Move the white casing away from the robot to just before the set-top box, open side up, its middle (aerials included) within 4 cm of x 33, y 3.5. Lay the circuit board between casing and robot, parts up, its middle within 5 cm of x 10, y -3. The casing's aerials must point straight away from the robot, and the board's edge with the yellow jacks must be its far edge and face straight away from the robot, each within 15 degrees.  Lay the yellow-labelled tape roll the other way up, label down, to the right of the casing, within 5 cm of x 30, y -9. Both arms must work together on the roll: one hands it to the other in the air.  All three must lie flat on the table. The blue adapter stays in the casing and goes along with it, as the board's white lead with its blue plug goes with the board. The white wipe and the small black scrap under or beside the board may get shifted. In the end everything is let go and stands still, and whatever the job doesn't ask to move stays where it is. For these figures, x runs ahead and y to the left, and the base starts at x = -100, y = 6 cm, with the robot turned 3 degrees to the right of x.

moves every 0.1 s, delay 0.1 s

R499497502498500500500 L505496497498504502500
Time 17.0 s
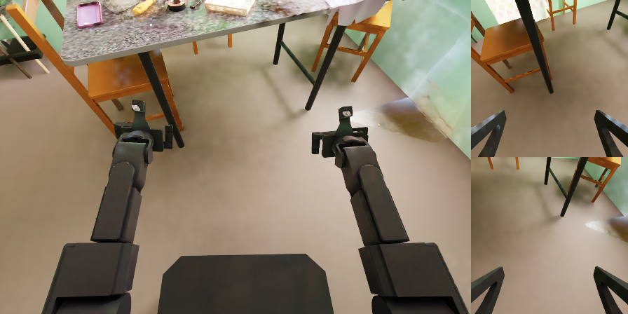C560 R573632348508555583599484500099e581606231 L435625351489549586599516503099e430605232

R500493503497500500500 L509493494496508503500
R498481509495499500493 L519479488494518507490
R496468516493498501493 L526471482491526511490
R495452524491497501488 L530461478491531514485
R497446526489497500492 L535458477491533514491
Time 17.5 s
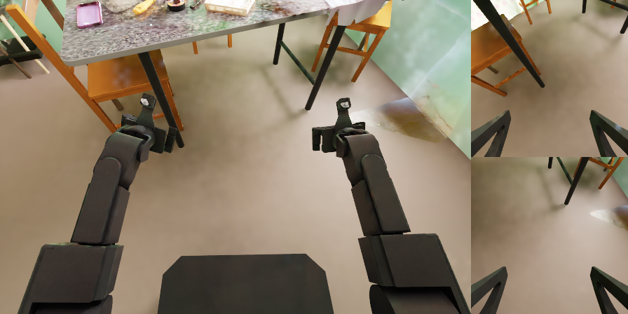C560 R571629349506568573599487504091e581605238 L445619345508561579594523473087e422602234

R498440529488497500487 L537453480492534514485
R496441528486497500492 L537452481492534514491
R496442529486497500486 L535455481491534515485
R497446527485497501491 L536459480490534515491
R499451525483497500486 L534461481491533515485
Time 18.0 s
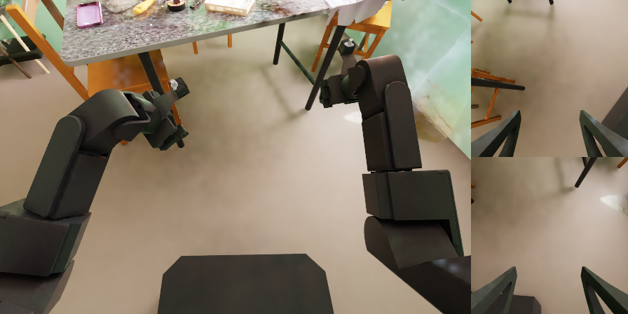C560 R566603360500586550599492514068e585593265 L466599332534580549553526420062e407588251

R502452525482497498492e603359573 L534463480491533514491e475431571
R520456519478498490487e581347566 L533465479490533515485e471402578
R520455519475500491492e541351560 L521467479490533521491
R521456520479502492490e512376546 L524469482491531518487
R522460521485503493495e495405531 L527475484491528515493
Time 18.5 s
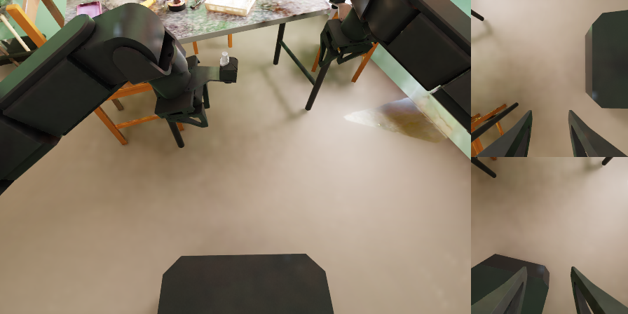C560 R558583368492597521597503525047e607549292 L486579319533594510491513401038e400554284

R521477515492504494500 L521485489492519511493e528438538
R513494507495503497500 L514492497496512508500e523457524
R504502502497501499500 L503499499497504505500
R499497503e496491503 L500504502
R496494503e497492503 L500503501
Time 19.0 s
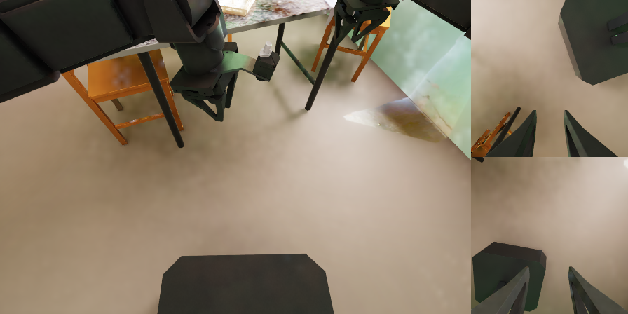C560 R565575373497600510598501521043e605526300 L493572314521598494464502407030e409529299

R498495502 L500503501
R497498501 L500503501
R497498501 L500503501
R497498501 L500502501
R498498501
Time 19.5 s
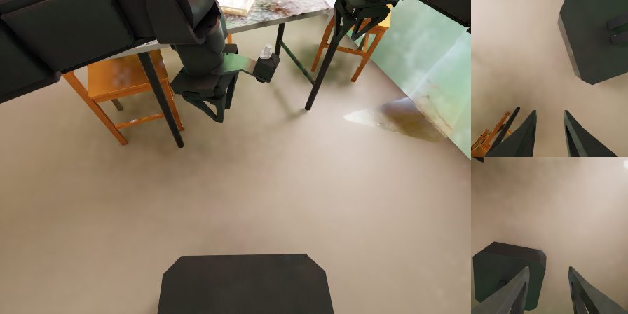C560 R564574373497599510598500522043e605524300 L493572314520598493464501407030e409529300

hold
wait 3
B505500499
B510501499
B515501500
B519502500
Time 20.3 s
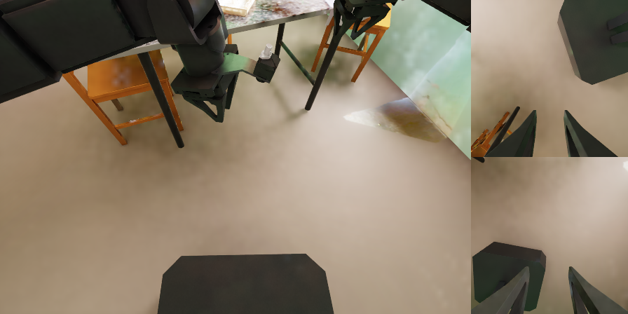C560 R564573373498599510598500522043e605524300 L493573314520598493465501406030e409529300

B521502500
B521502500
B521503500
B521503500
B521503500
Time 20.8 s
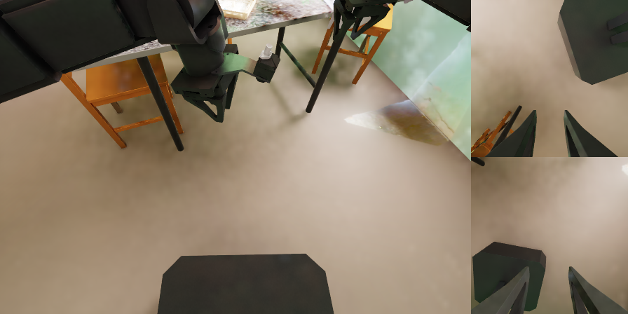C560 R564573373498599510598500522043e605524300 L493573314520598493465501406030e409529300

B521503500
B521503500
B520503500
B520503500
B520503500
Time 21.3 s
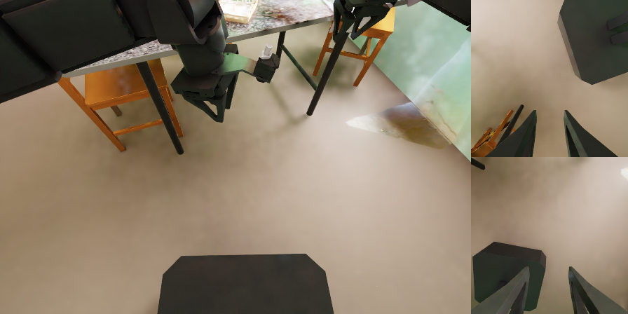C560 R564573373497599510598500522043e605524300 L493573314520598493465501406030e409529300

B521503500
B521503500
B521503500
B521503500
B521503500
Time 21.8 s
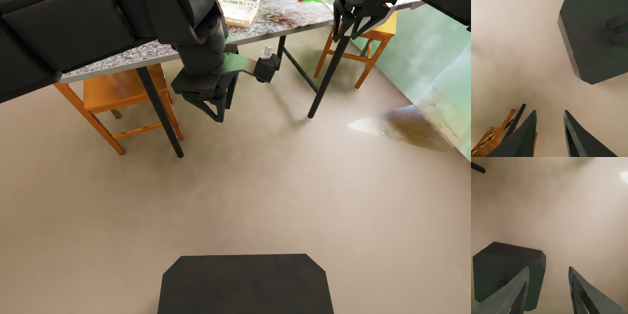C560 R564573373497599510598500522043e605524300 L493573314520598493465501406030e409529300

B521503500
B520503500
B520503500
B520503500
B521503500
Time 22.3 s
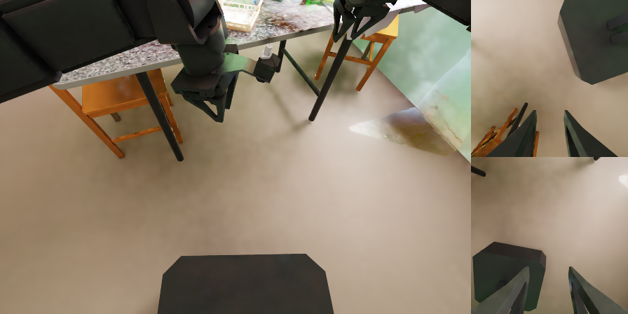C560 R564573373497599510598500522043e605524300 L493573314520598493465501406030e409529300

B521503500
B521503500
B521503500
B521503500
B521503500
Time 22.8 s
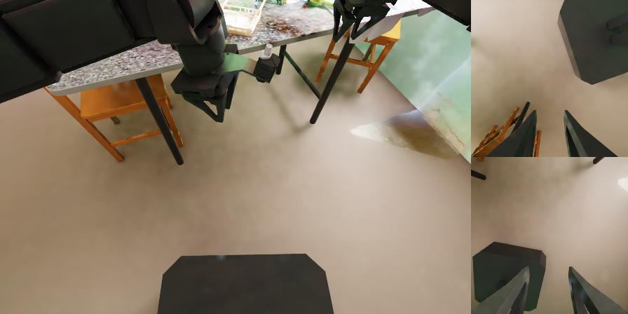C560 R564573373497599510598500522043e605524300 L493573314520598493465501406030e409529300

B521503500
B521503500
B520503500
B520503500
B520503500
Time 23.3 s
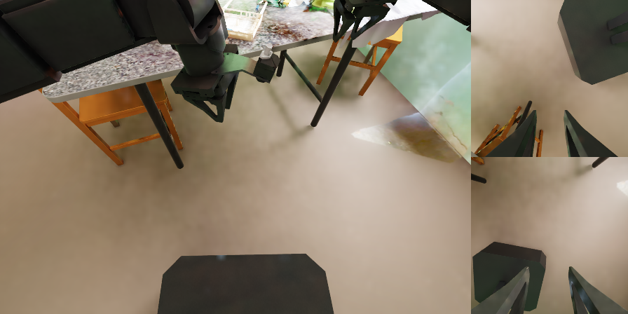C560 R564573373497599510598500522043e605524300 L493573314520598493465501406030e409529300

B521503500
B521503500
B521503500
B521503500
B521503500
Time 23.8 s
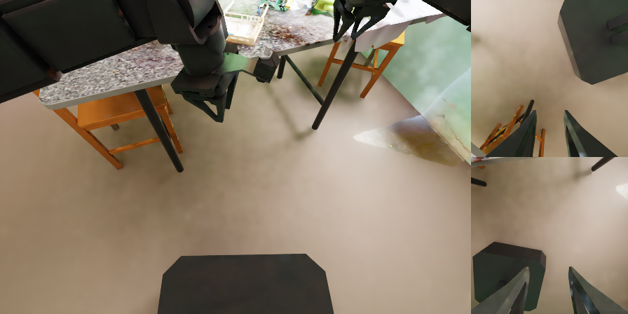C560 R564573373497599510598500522043e605524300 L493573314520598493465501406030e409529300

B521503500
B521503500
B520503500
B520503500
B520503500
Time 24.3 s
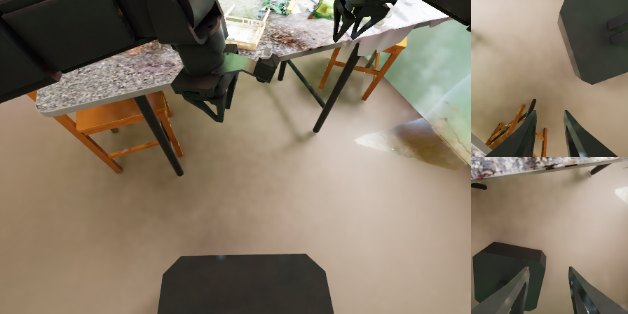C560 R564573373497599510598500522043e605524300 L493573314520598493465501406030e409529300

B520503500
B521503500
B521503500
B521503500
B521503500
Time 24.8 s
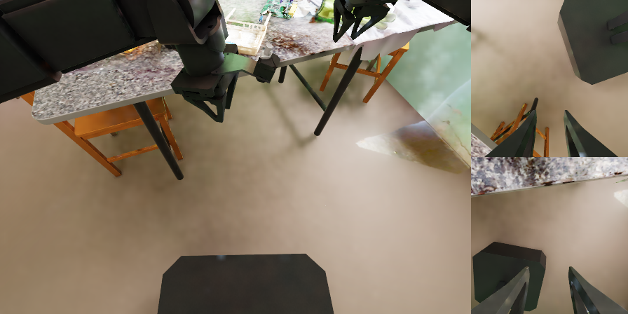C560 R564573373497599510598500522043e605524300 L493573314520598493465501406030e409529300

B521503500
B521503500
B521503500
B521503500
B521503500
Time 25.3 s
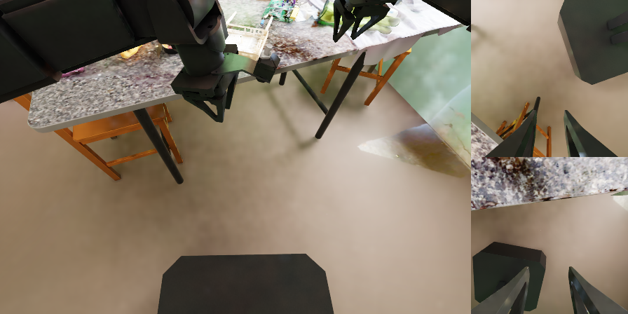C560 R564573373497599510598500522043e605524300 L493573314520598493465501406030e409529300

B520503500
B520503500
B520503500
B520503500
B521503500
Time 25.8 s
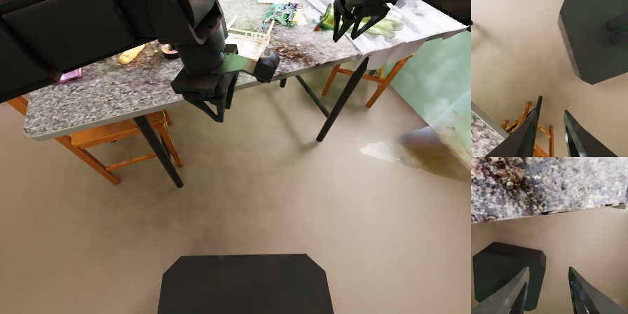C560 R564573373497599510598500522043e605524300 L493573314520598493465501406030e409529300

B521503500
B521503500
B521503500
B521503500
B521503500
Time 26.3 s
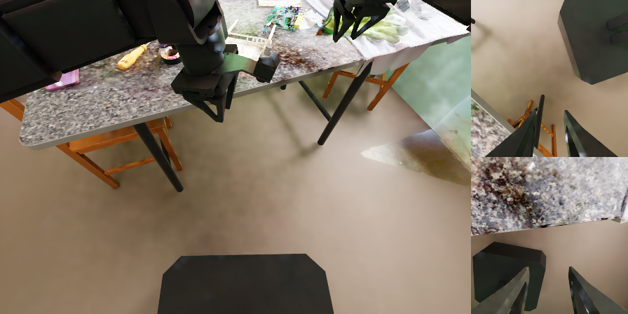C560 R564573373497599510598500522043e605524300 L493573314520598493465501406030e409529300

B521503500
B521503500
B520503500
B520503500
B520503500
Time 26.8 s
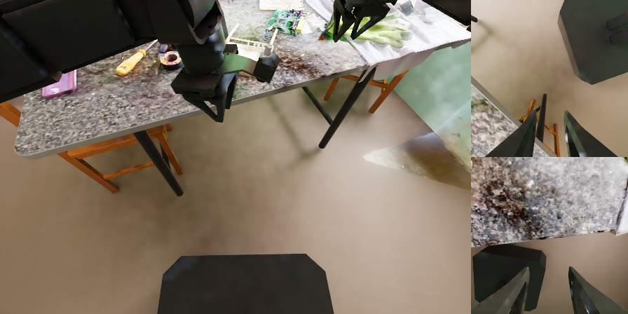C560 R564573373497599510598500522043e605524300 L493573314520598493465501406030e409529300

B520502500
B521502500
B521503500
B521503500
B521503500
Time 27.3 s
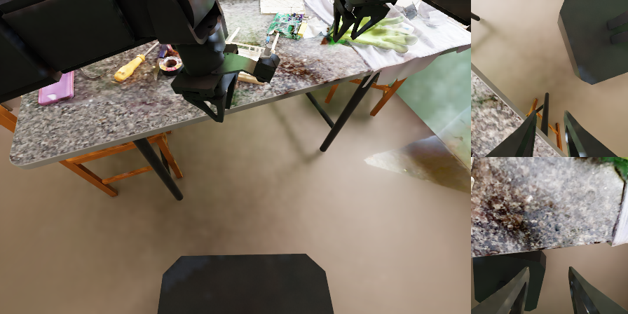C560 R564573373497599510598500522043e605524300 L493573314520598493465501406030e409529300

B521503500
B521503500
B521503500
B521503500
B521503500
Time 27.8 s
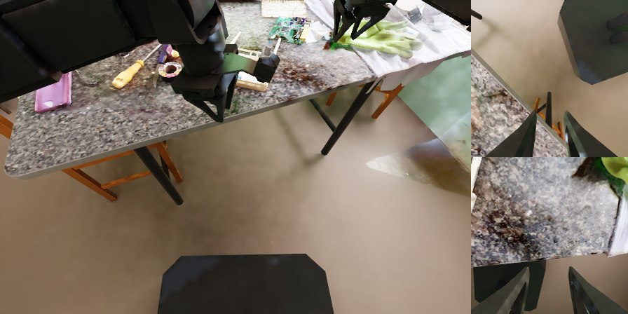C560 R564573373497599510598500522043e605524300 L493573314520598493465501406030e409529300

B520503500
B520503500
B520503500
B521503500
B521503500
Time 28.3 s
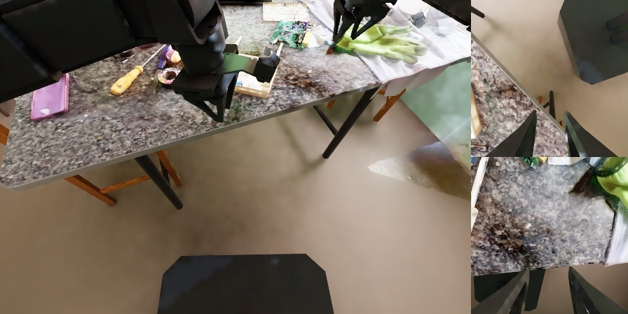C560 R564573373497599510598500522043e605524300 L493573314520598493465501406030e409529300

B521503500
B521503500
B521503500
B521503500
B521503500
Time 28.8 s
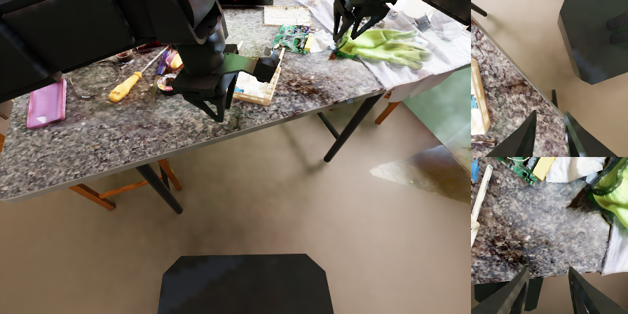C560 R564573373497599510598500522043e605524300 L493573314520598493465501406030e409529300

B521503500
B520503500
B520503500
B520503500
B521503500
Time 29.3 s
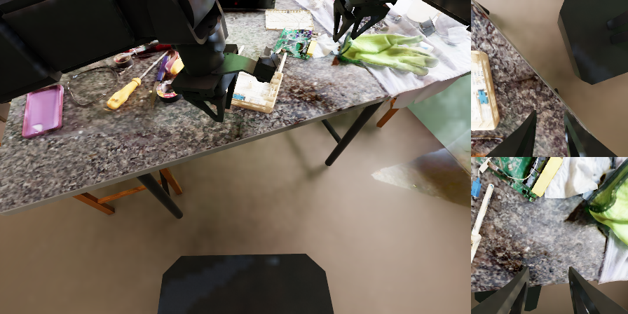C560 R564573373497599510598500522043e605524300 L493573314520598493465501406030e409529300

B521503500
B521503500
B521503500
B521503500
B521503500
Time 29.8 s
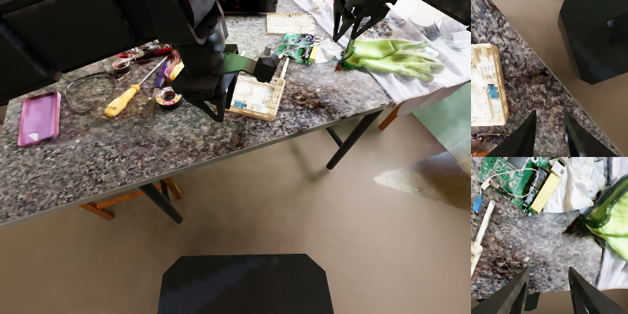C560 R564573373497599510598500522043e605524300 L493573314520598493465501406030e409529300

B521503500
B521503500
B520503500
B520503500
B520503500
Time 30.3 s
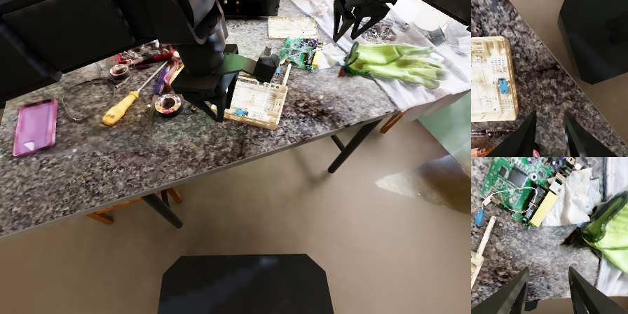C560 R564573373497599510598500522043e605524300 L493573314520598493465501406030e409529300

B521503500
B521503500
B521503500
B521503500
B521503500
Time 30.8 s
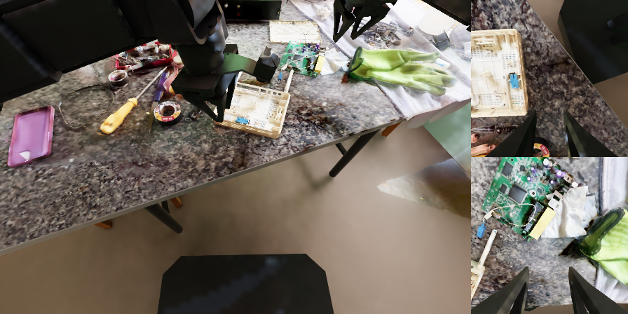C560 R564573373497599510598500522043e605524300 L493573314520598493465501406030e409529300

B521503500
B521503500
B521503500
B520503500
B515502500
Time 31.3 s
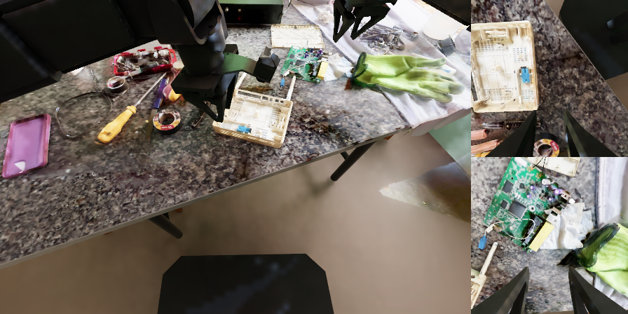C560 R564573373497599510598500522043e605524300 L493573314520598493465501406030e409529299

B510502500
B506501500
hold
hold
hold
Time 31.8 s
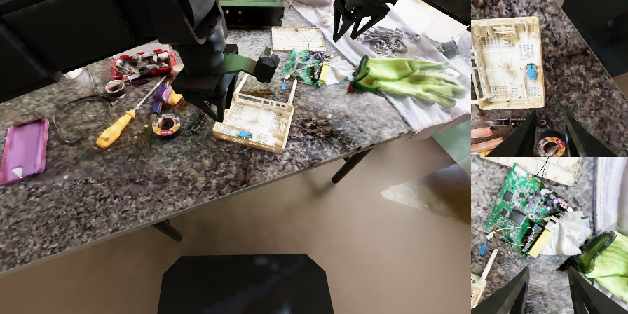C560 R564573373497599510598500522043e604524301 L493573314520598493465501406030e409529300

hold
R500503502499503500500 L500503501
R500506503499506500500 L500506502
R498514507497514500500 L500516505500499500500e501493502
R497521510496521500500e477495514 L501524506499498499500e502493502
R496530513494526499500e467496518 L496531508499497502500
R502529515493529497500 L497533511500496501500
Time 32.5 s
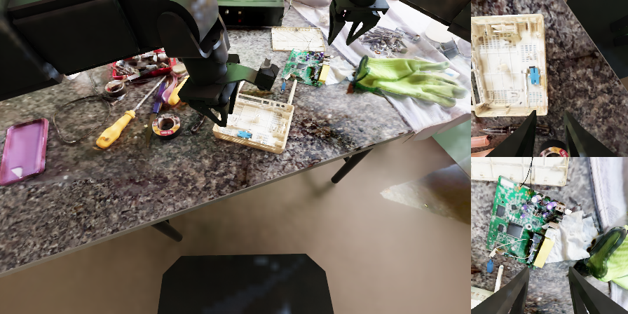C560 R563579376498600506600502497043e598524304 L494578316521598494466502406030e410527300

R500528515495526499500 L499535504498497501500e504507502
R501534510496521500500 L500534498497499501500e506504503
R503535503497512501500 L498524499
R503535497497505501500e488510503 L500515500
R502525496e493504502 L500514499
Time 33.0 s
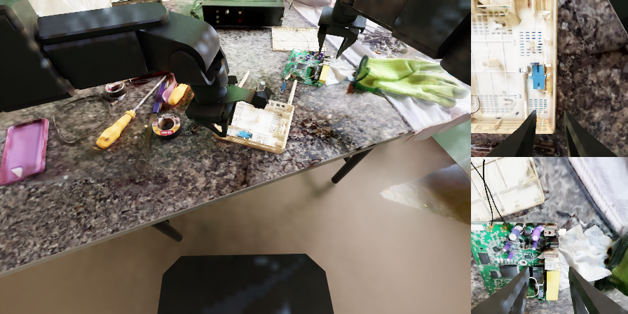C560 R562592382500600501593501464043e583527310 L494591319520598495469502405030e412530301

R505516498499500497500 L500515496
R500509499 L501511496e502500501
R498506499 L501507496e502497502
R498506498 L499504498
R498506497
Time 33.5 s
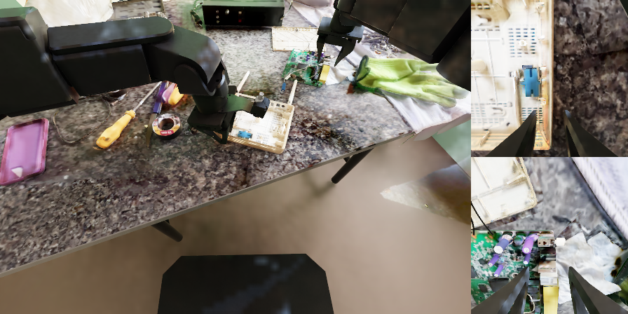C560 R564596382500600501593500463043e582527310 L494595318520598493469500405030e412531301

R497505497499499500460 L501500501500500500470
R497505498499499500460 L500500500500500500470
R498506498499500500471 L500500500500500500484
R498505498499500500481
R499505498499500500481
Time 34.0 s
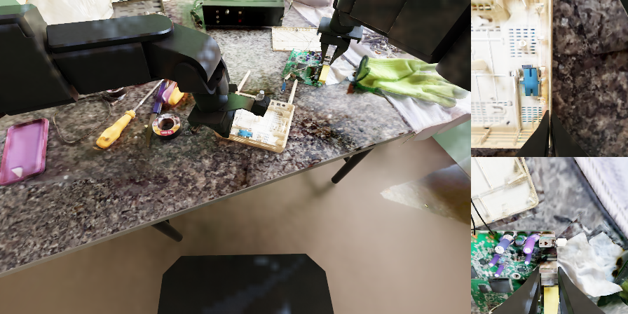C560 R564596382500600501593500463019e582527310 L494595318520598494469500405002e412531301

R500505497499500500481
R500502498 L500495499
R500499498 L500488499
R500493498 L500473500
R501486499 L501460500
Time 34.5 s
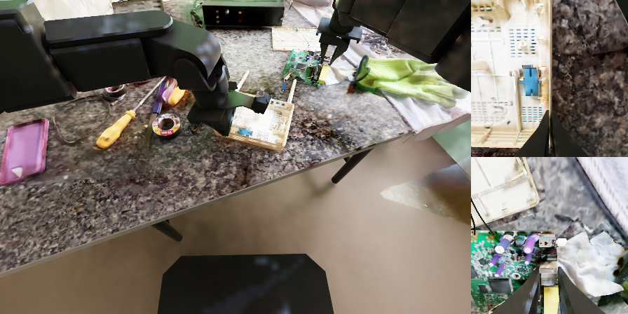C560 R563596382500600500593500463019e582527310 L494592318520598492470499405002e413529301

R502484501 L500464501
R504482504e502482501 L499475501e497472500
R506483505e503482500 L499488498e498482499
R511483506503500497490 L495493500
R510486506503500499490 L498499498
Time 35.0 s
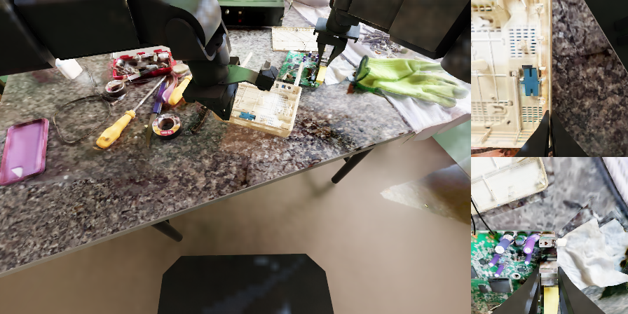C560 R561595380499600497593500464019e581525311 L494581319520598494469501405002e413518302

R509485506503500499490 L498499497
R510485506503501499490 L498499497
R510485507503501499490 L498499497
R509487506503501499490 L497500498
R505493504 L497500500
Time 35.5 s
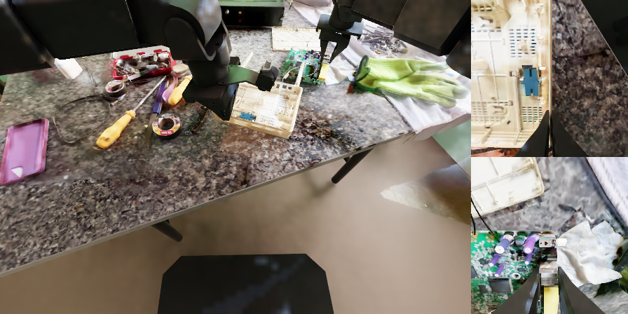C560 R562593381500600499593500464019e582524311 L494581318520598494468500405002e413518302

R501498501
hold
hold
R499500498500497500490 L501500502
R498500497500494500490 L501500504500499499499
R498500492500487500490 L502500510500496499499
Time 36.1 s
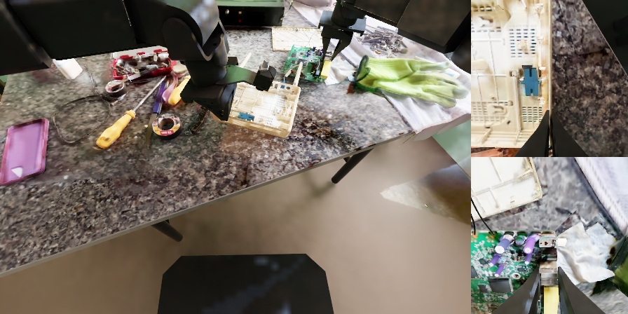C560 R563591381500600500594500466019e584523310 L494581318520598494469500405002e412518302

R498500488500481500490 L502500515500495500499e506492503
R497500483500475500490 L503500522501493500499e509490505
R495500482500471500490e521488492 L503499527502493502499
R492500479499467500490e519486492 L506499529501493501499
R493499477499465499490 L509499529501493501499
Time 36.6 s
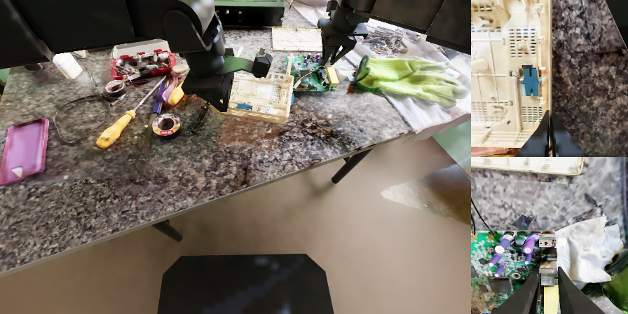C560 R561592374499600500600501507019e593521307 L493581325522598495478500402002e413517302

R493501477500464499490 L509499531501492501499
R494502475500464499490 L509498533501491501499
R493501476500465500490 L509498535501491501499
R493499477500465500490 L509497534501491501499
R494500480500468499490e504488497 L508497533502491501499
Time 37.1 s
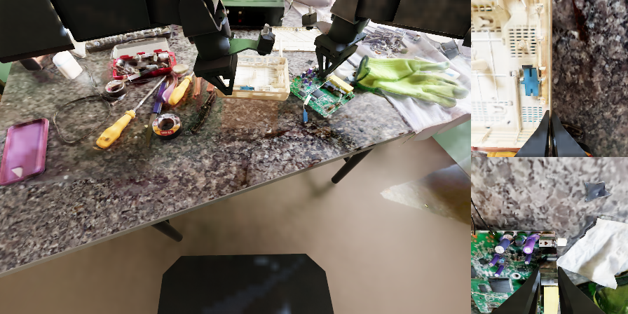C560 R557591363500600500574500568019e600517303 L496581338522597497492499400002e419517305

R495500481499471499490e501488499 L508496532502492501499
R497500485500475499490 L508496530502493501499
R497501487500479500490 L509496528502493500499
R500502489499486500490 L508499524501494500499
R500500494499491500490 L507502521501495501499e519496506
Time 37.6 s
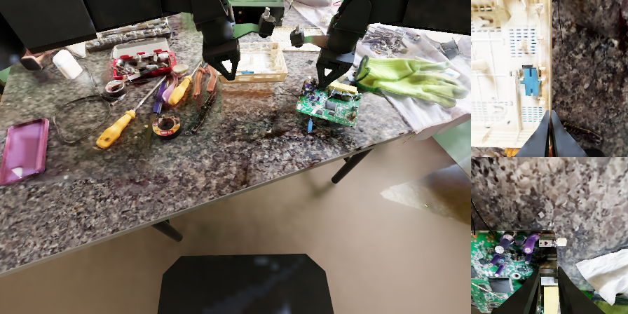C560 R554591355500600500534500594019e602513302 L497582350521598500505499400002e425517308

R501500498500496500490 L507509516501497501499
L507514510501499501499
Re497492501 L505519506
Re496492501 L504524502
L504526499
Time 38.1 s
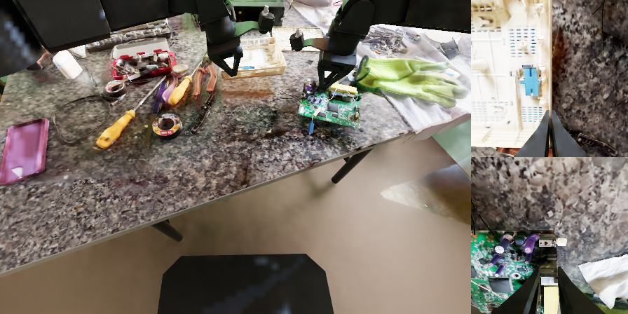C560 R555591354500600500529500596019e602512302 L498586356523597503511501401002e429518309

R496501499 L505522500
R496502498 L506516501
R497502499 L505512501
R498502499 L505508501
L505505500
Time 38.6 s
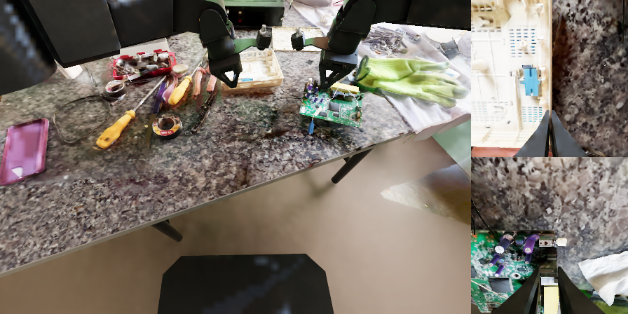C560 R555591354500600500529500596019e601511302 L498594356523597502511500401002e431522310

L505503501
L506503500
L506503500
L506502500
L505502500
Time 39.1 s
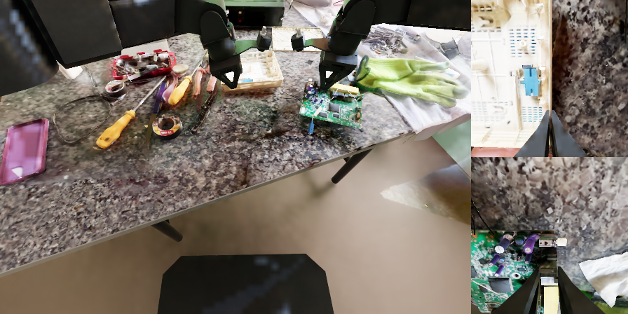C560 R555592354500600500529500596019e601511302 L498594356522597502511500401002e431522310

L502501501
hold
hold
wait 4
L499501500500500501517
L499501500500500501517
